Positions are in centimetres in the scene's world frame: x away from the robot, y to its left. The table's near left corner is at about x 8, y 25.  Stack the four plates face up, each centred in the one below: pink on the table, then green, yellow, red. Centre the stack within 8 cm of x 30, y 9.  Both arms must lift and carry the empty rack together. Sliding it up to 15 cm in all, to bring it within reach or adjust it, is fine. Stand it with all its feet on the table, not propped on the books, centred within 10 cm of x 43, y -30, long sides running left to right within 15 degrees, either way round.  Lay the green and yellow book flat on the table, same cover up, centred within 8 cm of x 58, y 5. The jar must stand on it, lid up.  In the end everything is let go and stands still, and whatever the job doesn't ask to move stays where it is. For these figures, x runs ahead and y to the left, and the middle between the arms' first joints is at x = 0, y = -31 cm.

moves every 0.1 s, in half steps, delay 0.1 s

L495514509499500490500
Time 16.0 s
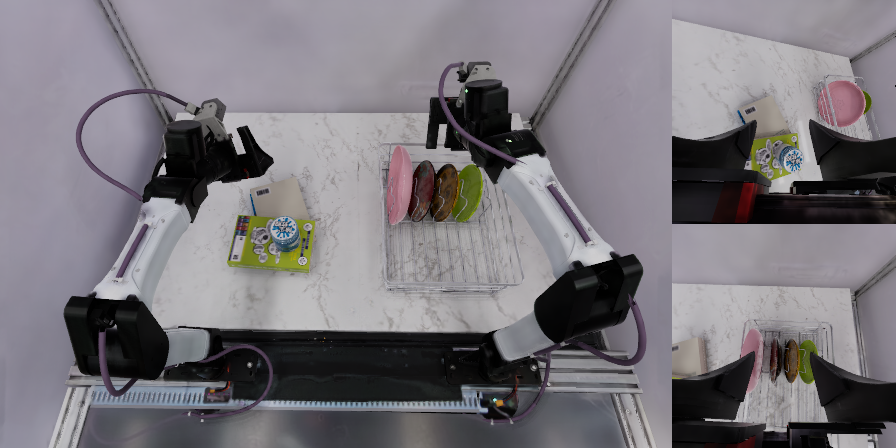C560 R558662402499551586600500501084 L452670391538545581589459481085

L488528516497500480500
L477542525498500466490
L466544533498500452490
L460534532505502443487
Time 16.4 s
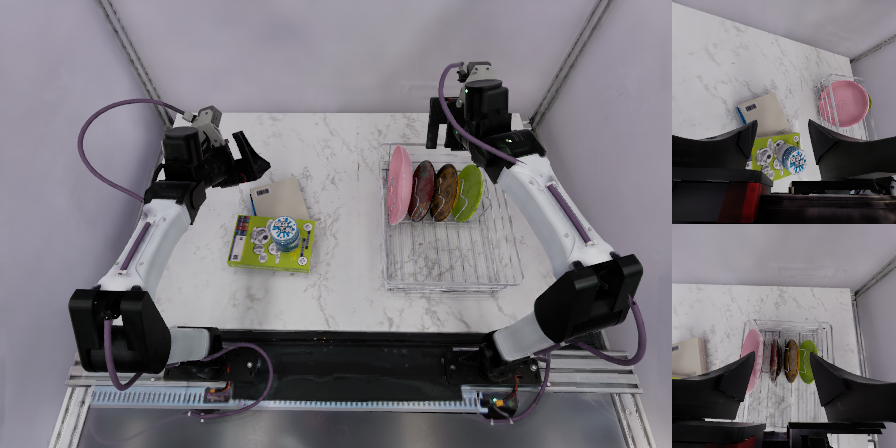C560 R558662402499551586600500501084 L449678392540546580586452485079

L461520527510506440494
L459510513514508440490
L458502506516510439493
L456502490514512442489
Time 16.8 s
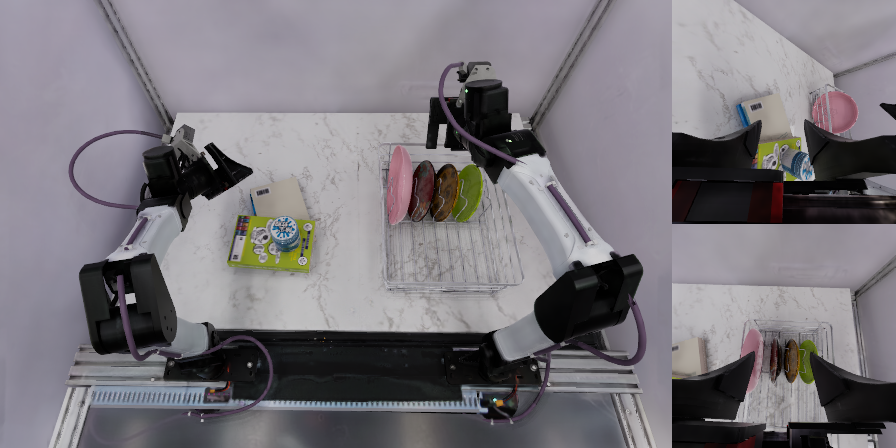C560 R558662402499551586600500501084 L439688395546537580571430492066

L455506478513514446493
L475492481513516462495
L480496472512516466494
L481504464510516466495
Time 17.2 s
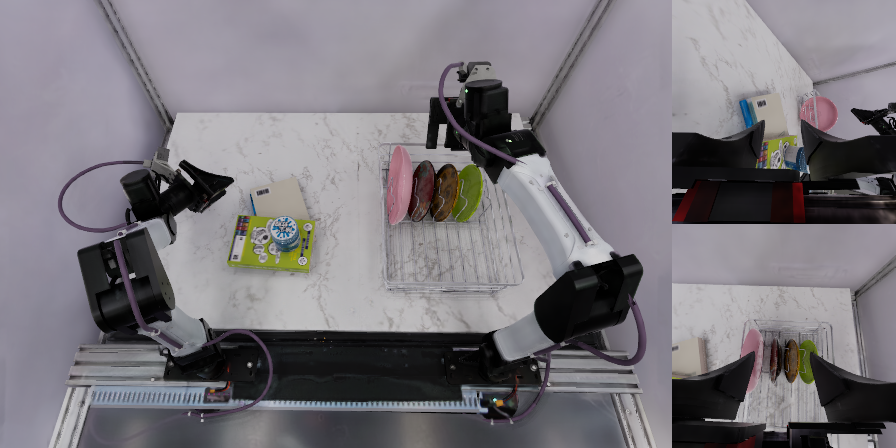C560 R558662402499551586600500501084 L430694393553525581551414493057

L483510464506514471500
L476528455500512468500
L484530452500514468500
L487528451500514472500
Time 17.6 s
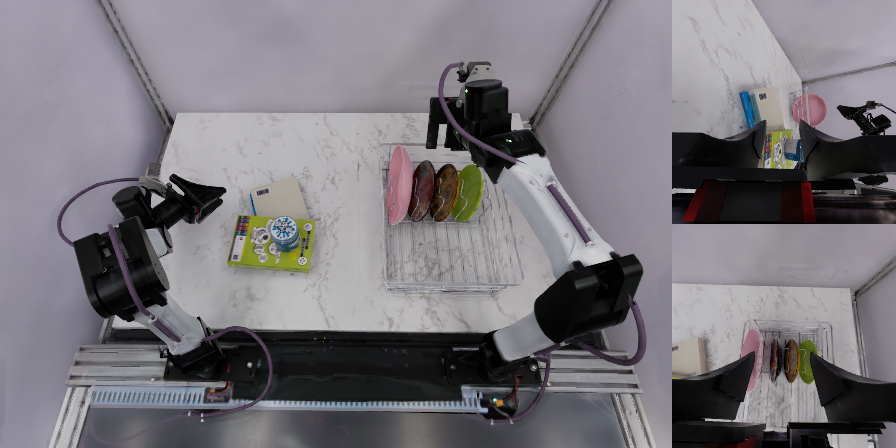C560 R558662402499551586600500501084 L426699388558517580537407493053

L493538446496512470500
L501534445494512473500
L503536445495512474500
L503522459497510480500
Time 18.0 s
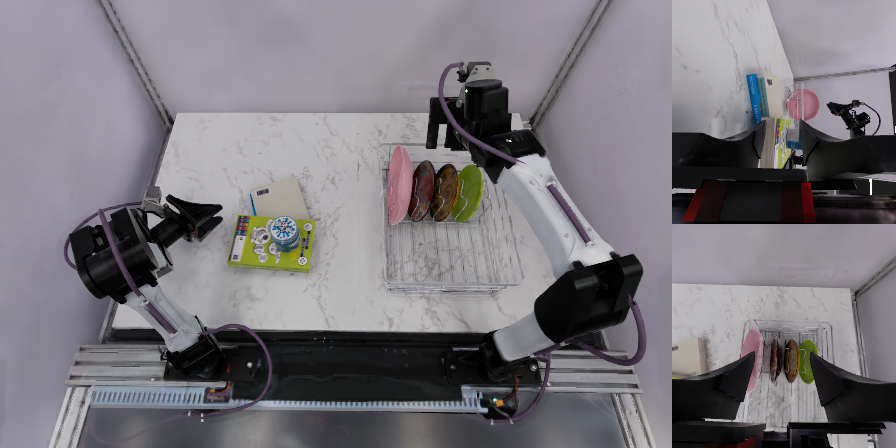C560 R558662402499551586600500501084 L424708380561513578522402499053

L507514465500510484500
L510510468500510486500
L512512468498510486500
L508514473496508488500
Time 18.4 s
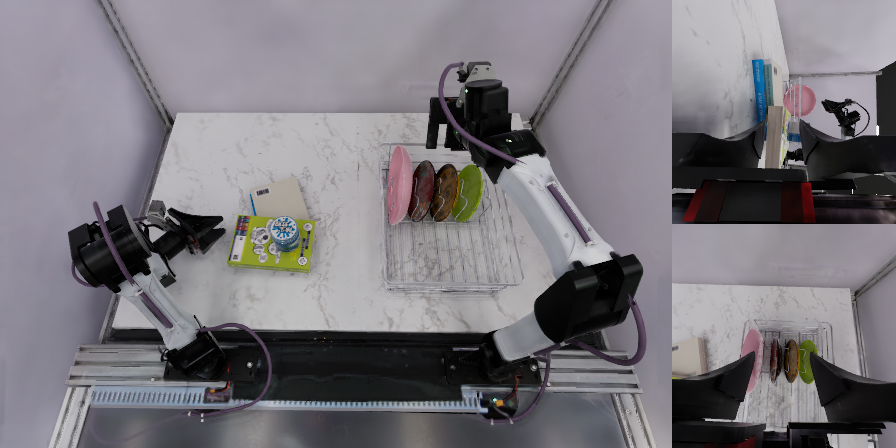C560 R558662402499551586600500501084 L425713376563511577513401503053

L507510477497508490500
L507508479499506490500
L505508479499506490500
L507510477497506490500
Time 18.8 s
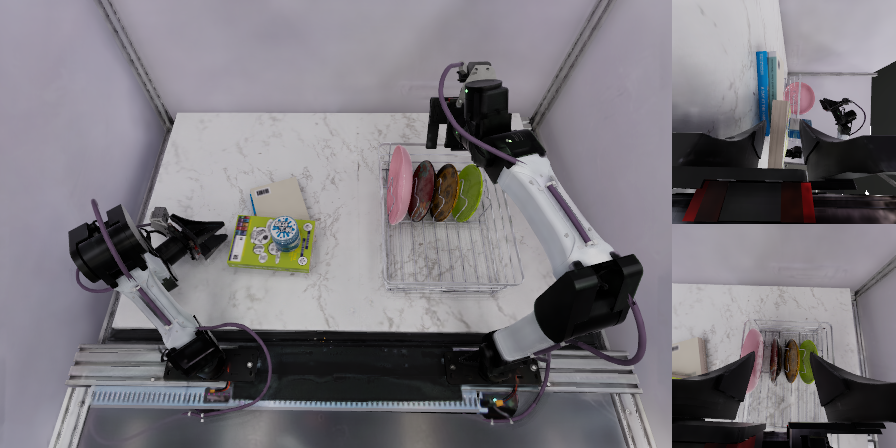C560 R558662402499551586600500501084 L425716373565510576509401506053

L505506479499506492500
L504502483501506494500
L504500485499506494500
L503498490501506496500
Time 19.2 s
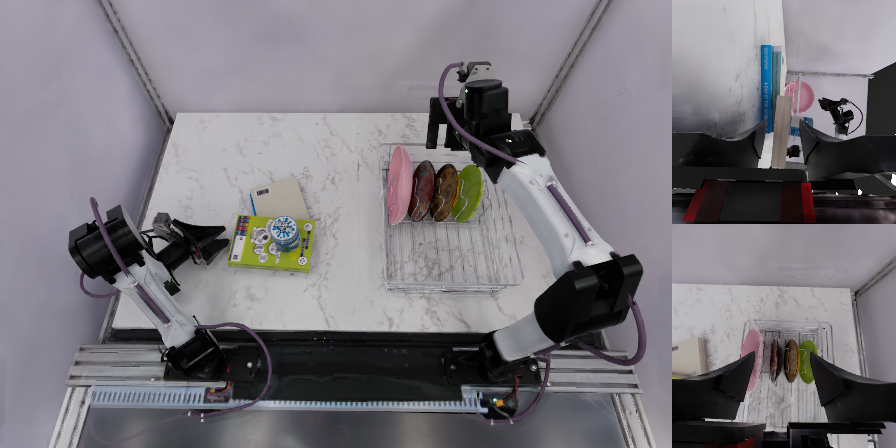C560 R558662402499551586600500501084 L426718371565510575506400508053

L503494490501506496500
L501494492501506496500
L501494492501504496500
L501496492
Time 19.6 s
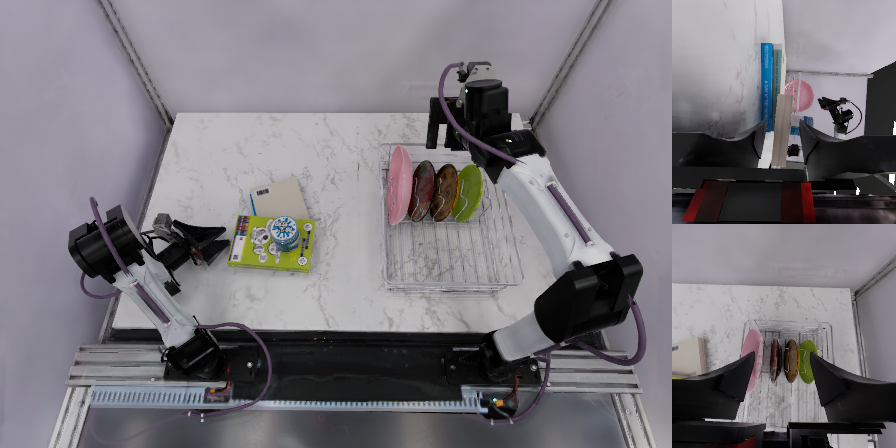C560 R558662402499551586600500501084 L426718371566509575505400508053

L501496496
L501500496
hold
hold
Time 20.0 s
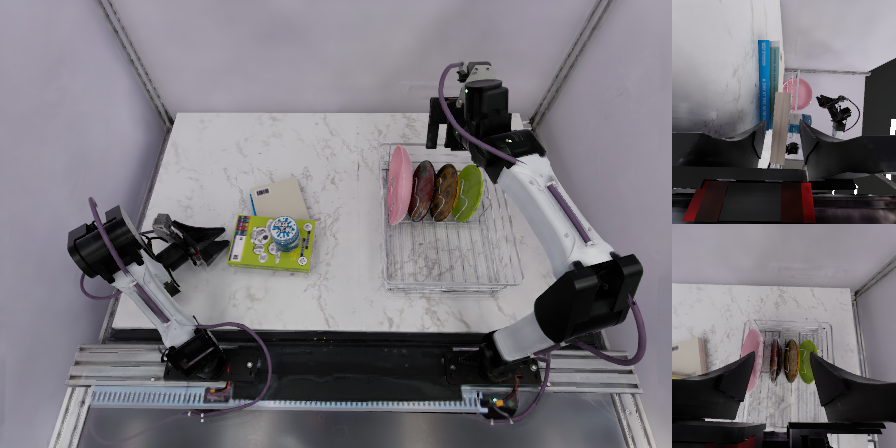C560 R558662402499551586600500501084 L426717370567508574504400507053

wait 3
L514502502500506502500
L529504502502512502500
L551508501502520502500
L567510501504526503500
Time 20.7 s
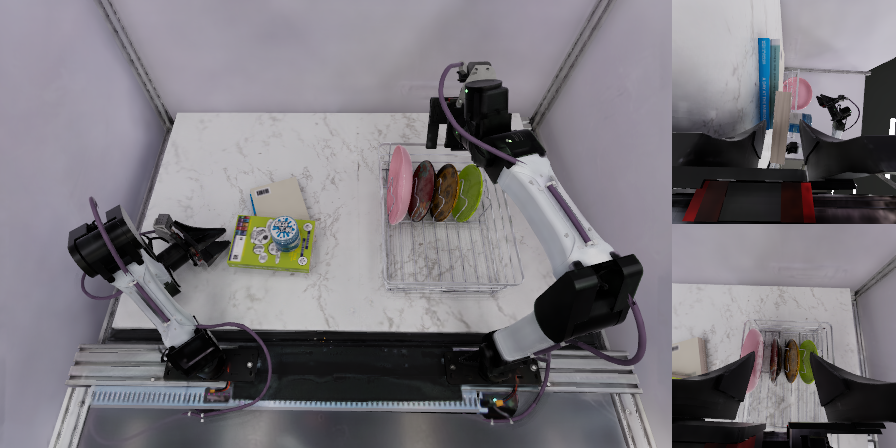C560 R558662402499551586600500501084 L428717370568508573504400507053

L568506499506526503500
L563500500506524503500
L544498500506518503500
L532496500504514503500
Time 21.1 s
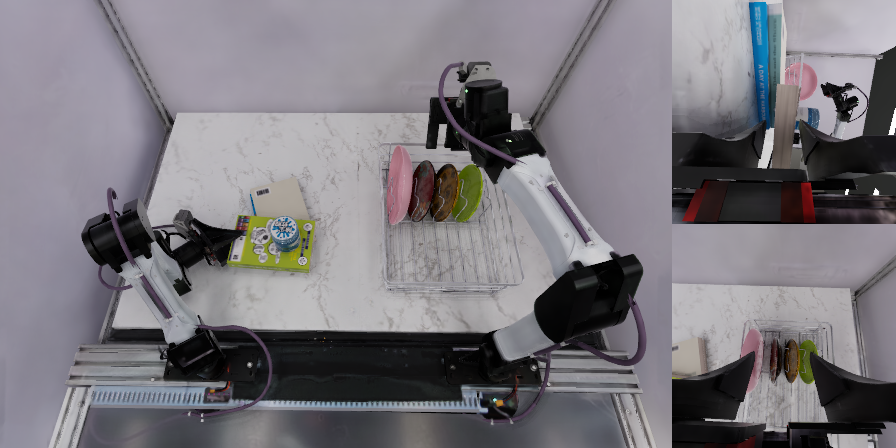C560 R558662402499551586600500501084 L438719369577507563505400506053

L518496502504508501500
L510496503504504501500
L506496503504504501460
L506498503502504502460
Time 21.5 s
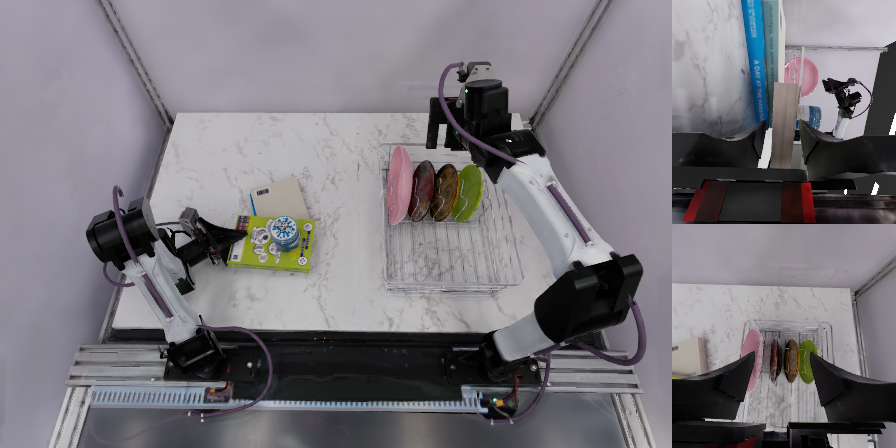C560 R558662402499551586600500501084 L440719369579507561505400505047

L506498503502504502460
L506504503500502502471
L506504503500502502471
L506504503500502502471
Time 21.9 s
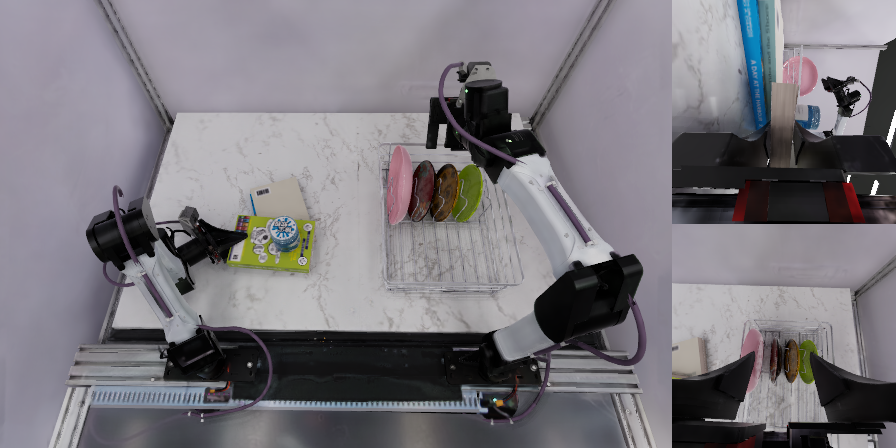C560 R558662402499551586600500501084 L440718369580506560505400504030

L506502503
L506502503
L506486501
L504468501502500500490
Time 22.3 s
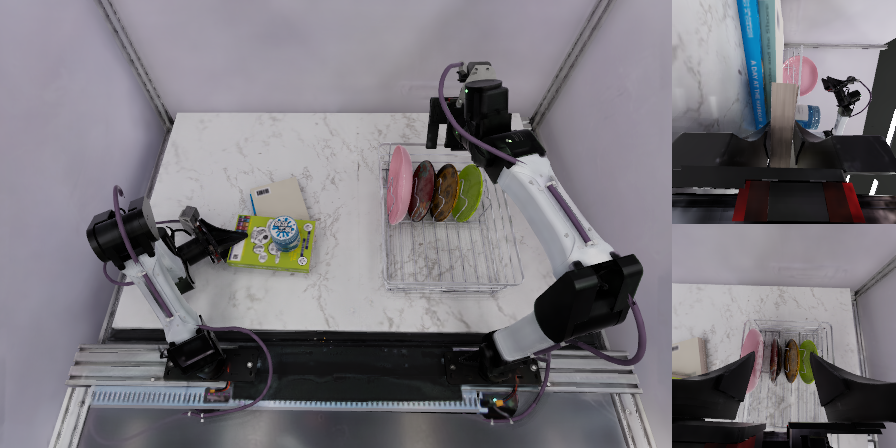C560 R558662402499551586600500501084 L440718369580506560505400504030

L504440501504500497490
L502418502503498496490
L498398502503498492490
L494386503503498490490
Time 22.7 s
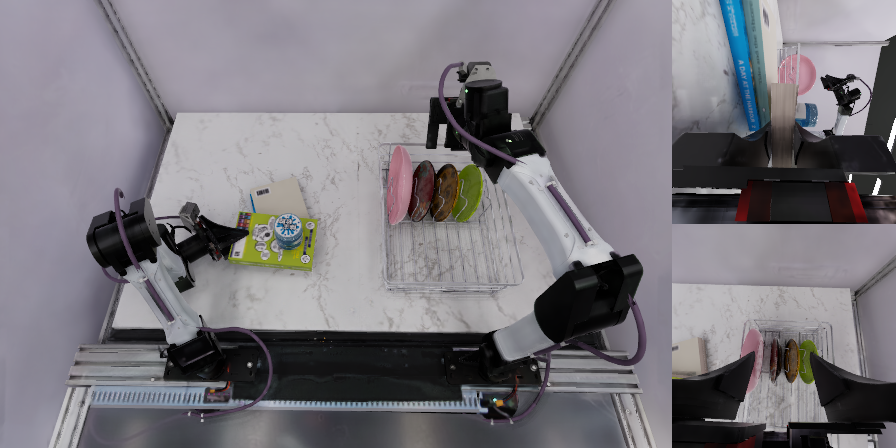C560 R558662402499551586600500501084 L441713369580506560506400501029

L488388518500490484490
L482394533498482482490
L473412556498470482490
L466420575500460484490
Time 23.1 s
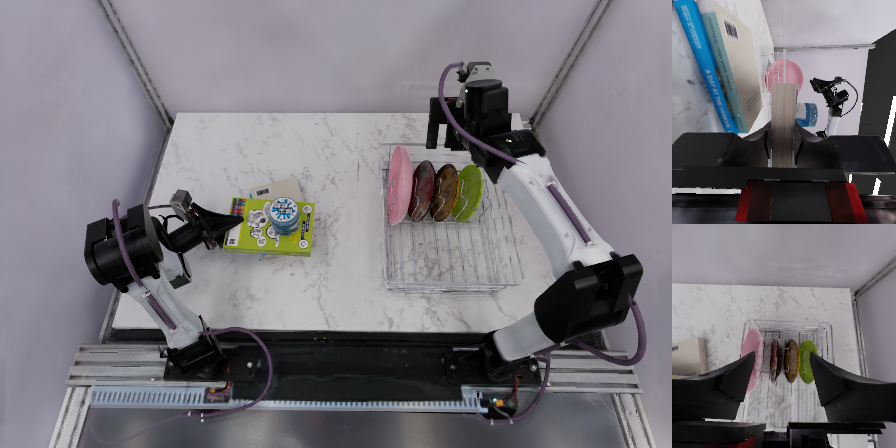C560 R558662402499551586600500501084 L440701372578502563503400500029

L457426588504454487490
L450428597507450489490
L447432600509448491490
L445434600511446490490
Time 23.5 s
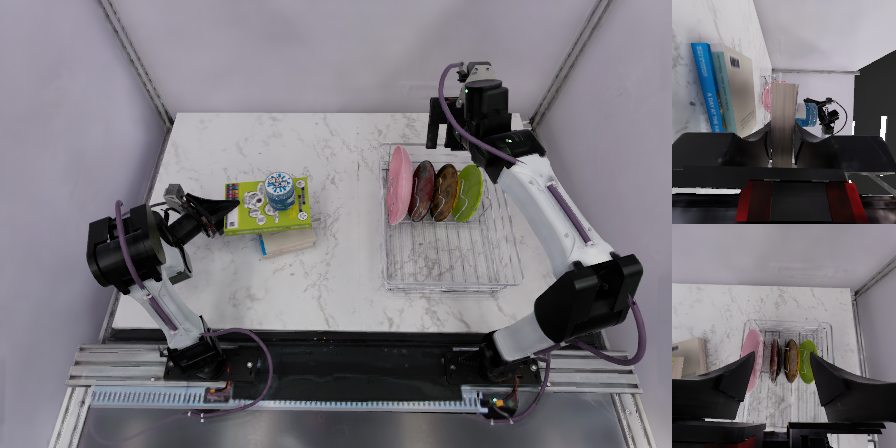C560 R558662402499551586600500501084 L437698382566502575499400504029

L442438598513446492490
L438440599515444492490
L434446599517444492490
L433450600517444494490
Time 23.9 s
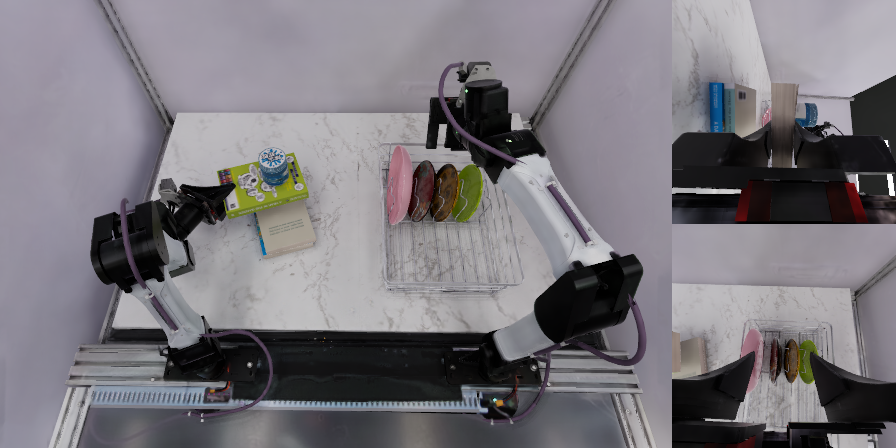C560 R558662402499551586600500501084 L433699393548505588499400506029

L430454598519444493490
L428448596524444495490
L428440596528444498490
L428432594532444500490
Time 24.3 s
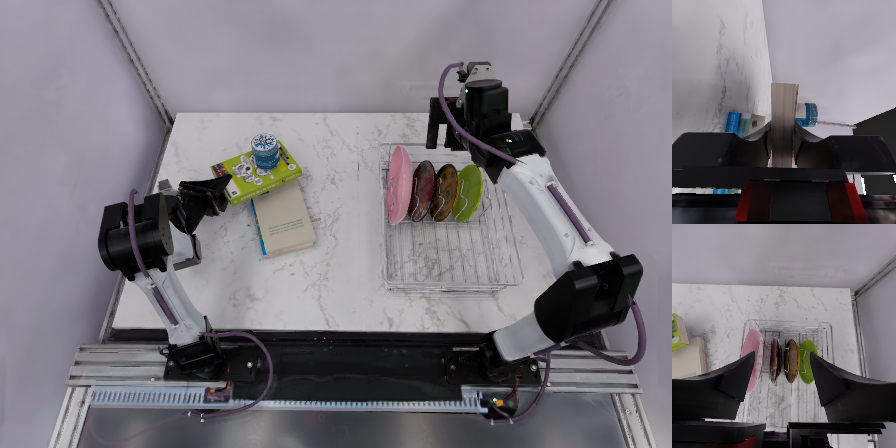C560 R558662402499551586600500501084 L427706405527513595498401514029

L430422594536446501490
L430414594541446503490
L431408592545448502490
L433400590547448502490
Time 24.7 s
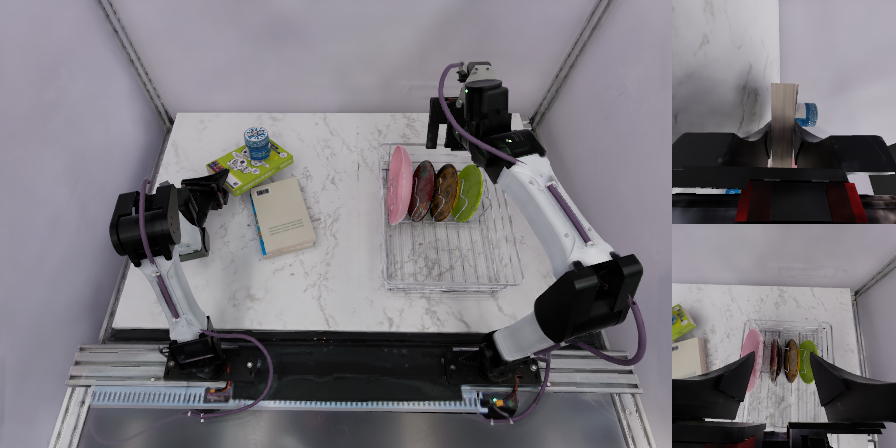C560 R558662402499551586600500501084 L421714415506520598499402520029

L444384568550460499490
L454368548552472499490
L462356533554482497490
L465356529554486497490
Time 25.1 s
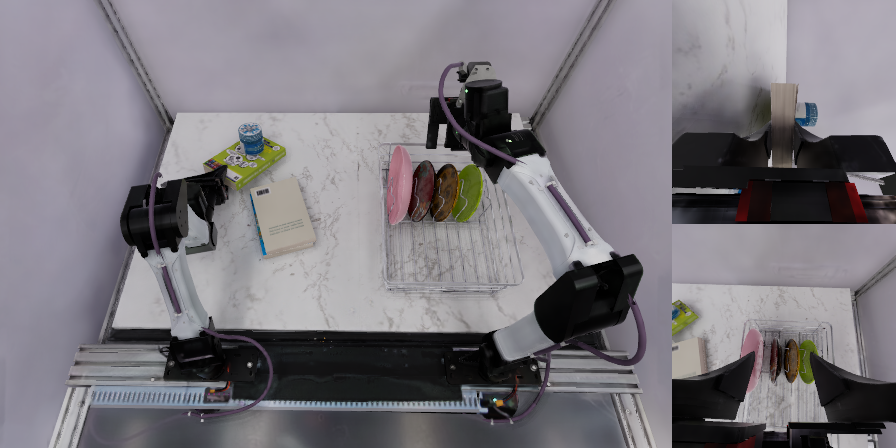C560 R558662402499551586600500501084 L418719422492522597500402522029

L471356528554488497490
L471356528554490497490
L475360527554492497490
L485368522552494495490
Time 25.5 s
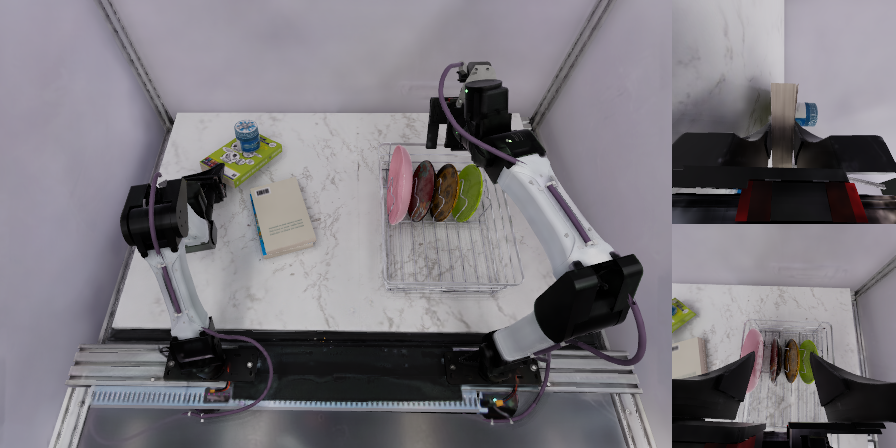C560 R558662402499551586600500501084 L416717423488520597500402520029

L485388526548488498490
L484410530543482502490
L484428534537478505490
L487446526531482506490
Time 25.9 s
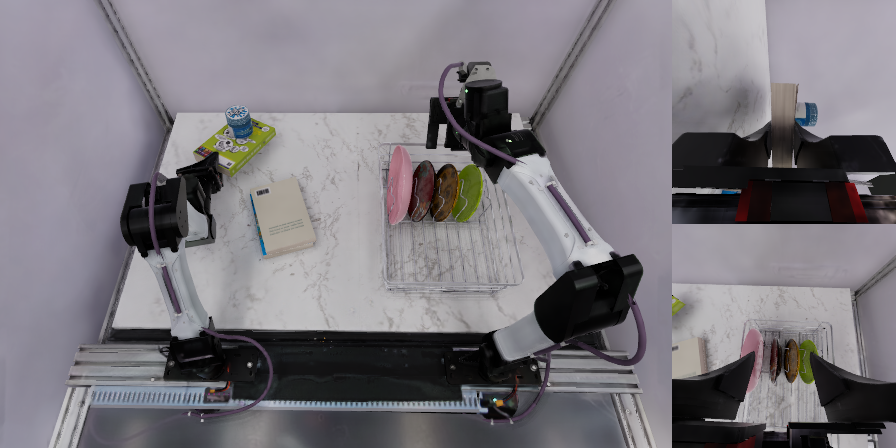C560 R558662402499551586600500501084 L412710428482511598497401511029

L496468519523486505490
L500482514519488506490
L500482516519488506490
L500478518521488505490
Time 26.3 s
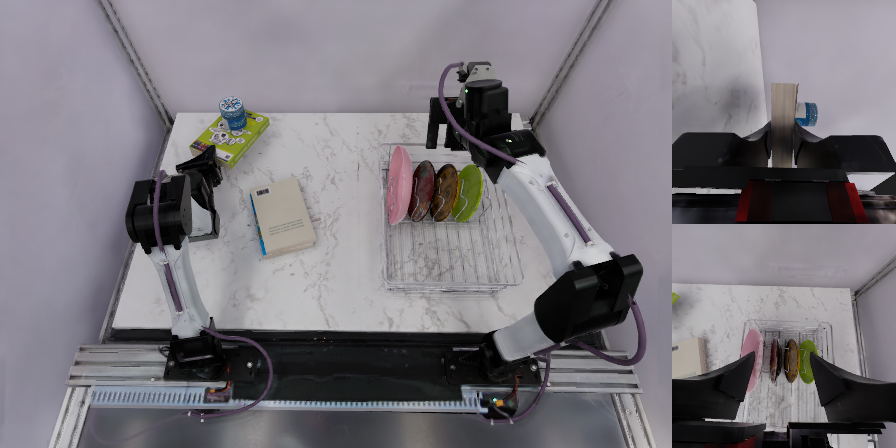C560 R558662402499551586600500501084 L411709431474508596497400507029

L500476516521488505490
L498474514521488505490
L500472512521490505490
L501468508521494505490
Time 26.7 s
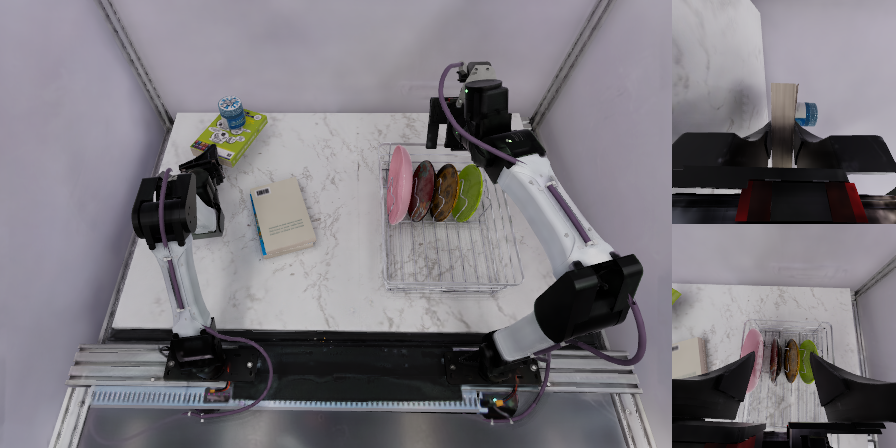C560 R558662402499551586600500501084 L410711434469508595498400507029

L503466504521496505490
L504466501519498506490
L506466501519500506490
L508466501519502506490
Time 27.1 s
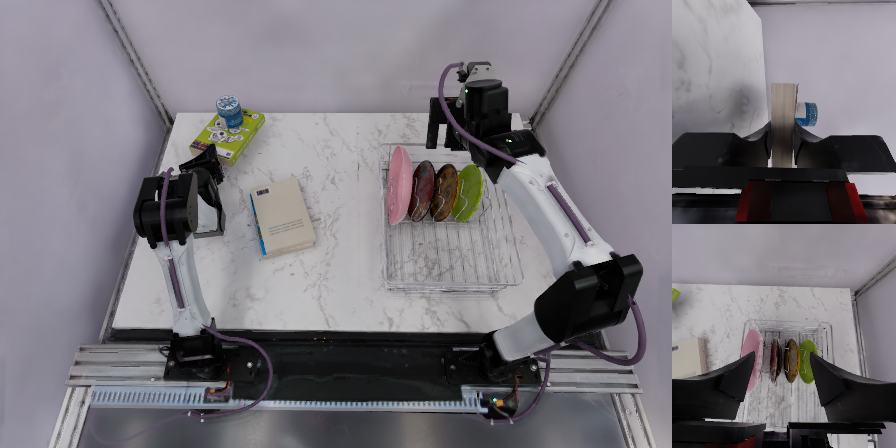C560 R558662402499551586600500501084 L409712434466508594498400507029

L510464501519502506490
L510464501519502506490
L508462501519502506490
L502460502519500506490
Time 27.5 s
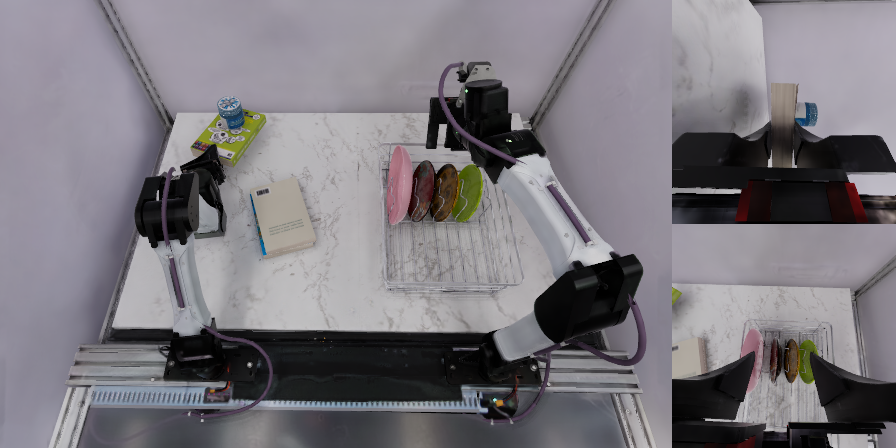C560 R558662402499551586600500501084 L410712434467507594498400507029

L498460500519500504490
L496464501516500502490
L498474498512500500490
L498484498506500501490
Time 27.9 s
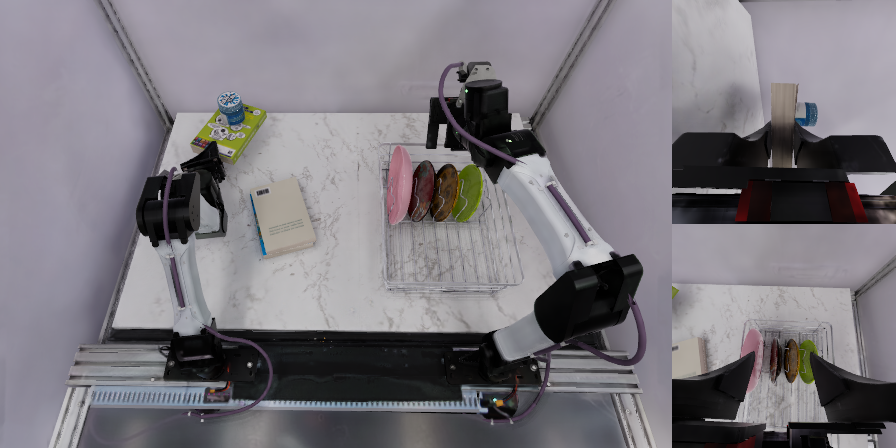C560 R558662402499551586600500501084 L411709435467501594500400501029

L498492498
L498494498
L500496498
L500496498
L500496498
L500510498498500500490
L500526498496500501490
L500550498490500503490
L500574498484500504490
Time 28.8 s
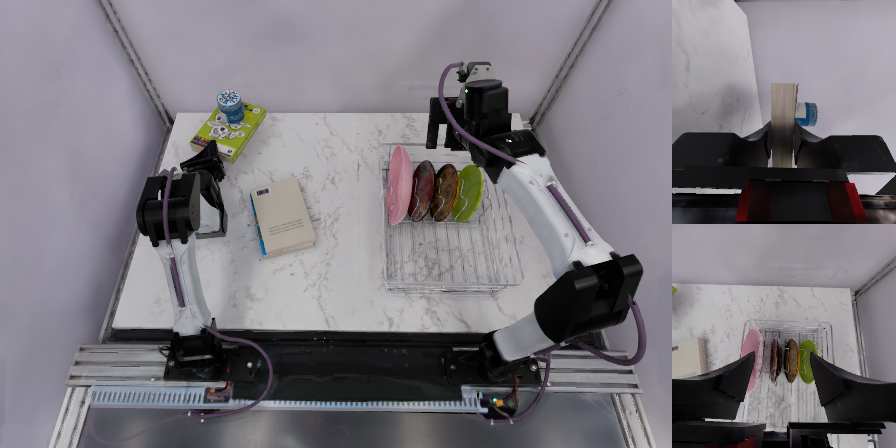C560 R558662402499551586600500501084 L411709435467500594500400500029

L500582500480500505490
L500578500480500505490
L500564502482500504490
L500554502484500502490
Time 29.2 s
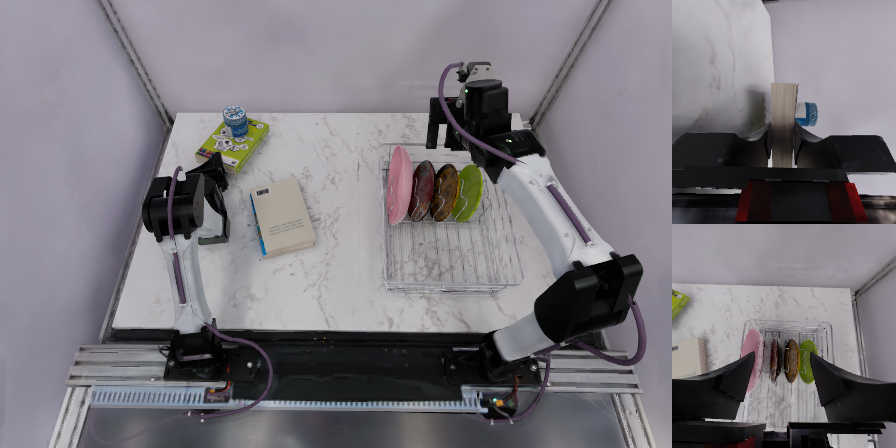C560 R558662402499551586600500501084 L411720434467507594502400509029

L500552500482500500490
L502554498480500499490
L501560496476500499490
L501568494471500498490
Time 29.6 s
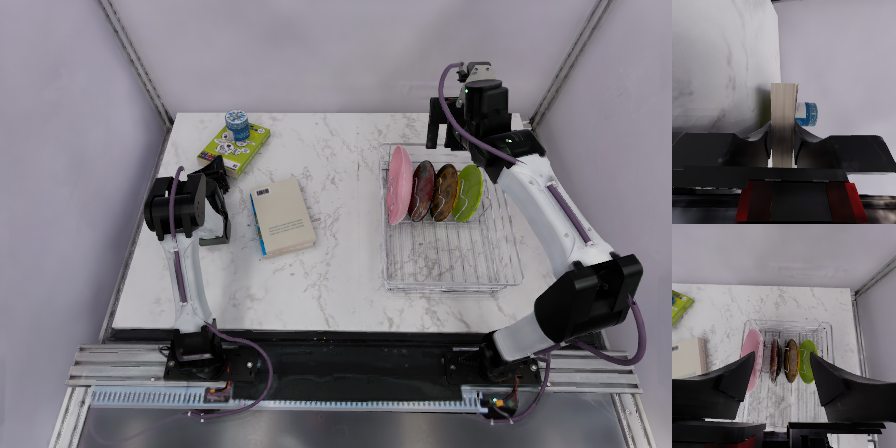C560 R558662402499551586600500501084 L411723434467509594503401511029

L501568492471500498514
L501568490471500498510
L500568488471500498510
L502576486469500498500
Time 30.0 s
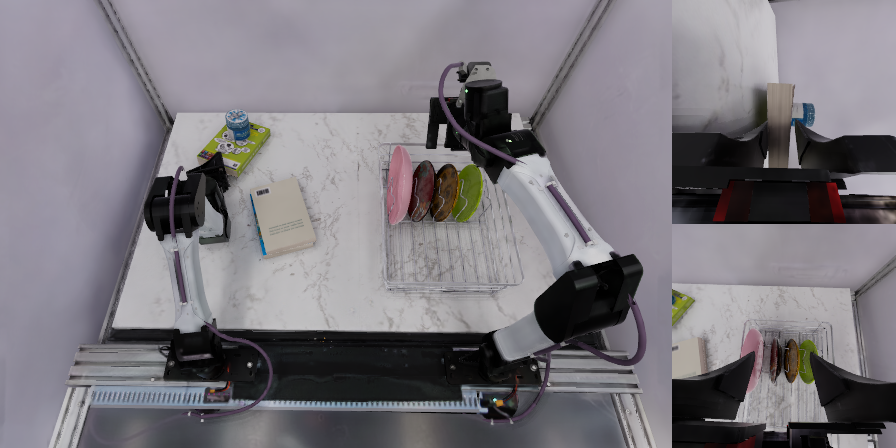C560 R558662402499551586600500501084 L411722435467508594503401510039

L502576486470500500500
L502576486470500500500
L500578482464500501500
L499578480460500503500
L499580476454500506500
L500582470446502507500
L500584466441502510506
L501584460439502512506
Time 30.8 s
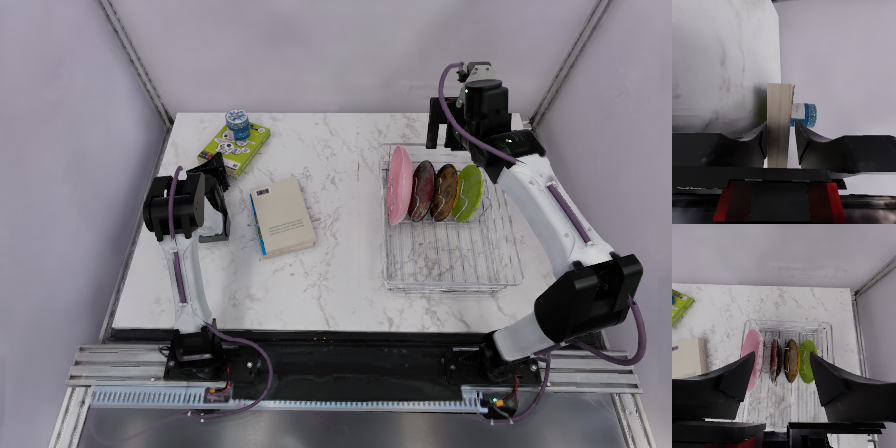C560 R558662402499551586600500501084 L411723435467512594503401514040

L500584456437502514507
L499590450437502514500
L499590448435502515500
L497590444436502517500
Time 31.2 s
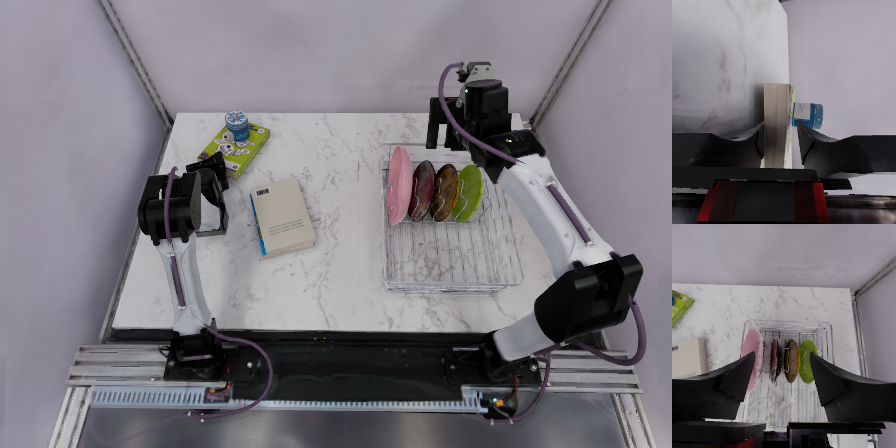C560 R558662402499551586600500501084 L411724435468522592507404525047

L496588440436500517505
L494586438436500517505
L489578429440500516507
L481574420442500516500
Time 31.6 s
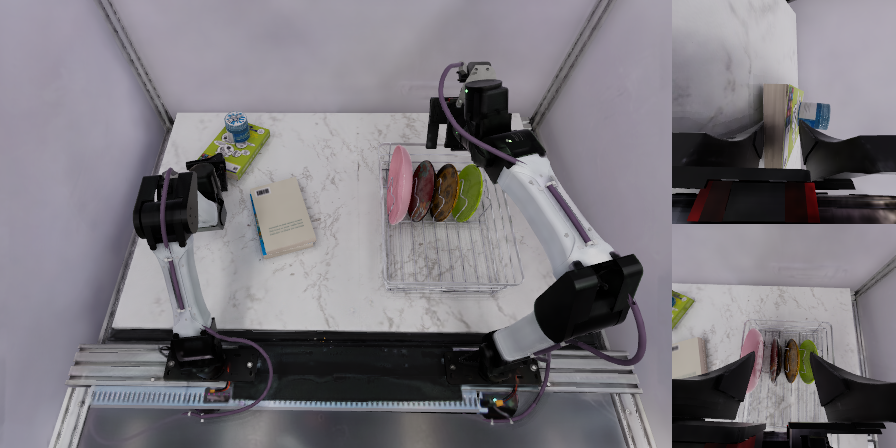C560 R558662402499551586600500501084 L411724433467531589512407536052

L476566410446500517506
L471560403450498517500
L463540406460498515500
L460524412471498512500
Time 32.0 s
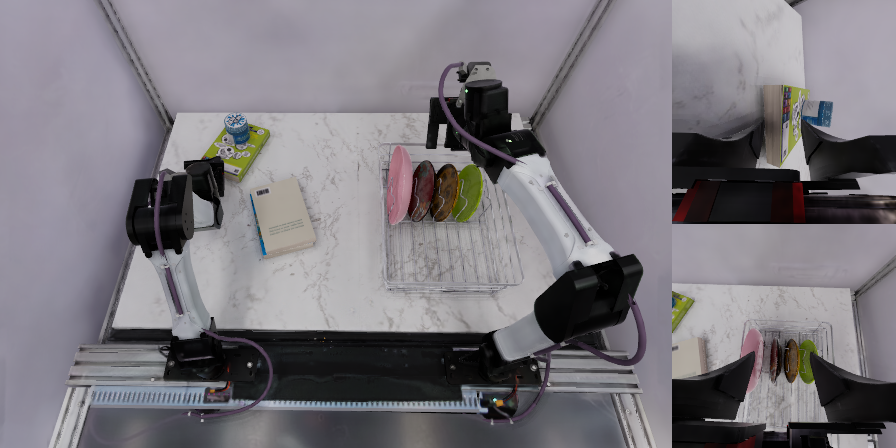C560 R558662402499551586600500501084 L409724428466536587517412544058

L487504417479506511500
L520500421479516511500
L557506426477528511500
L576508433474536514500
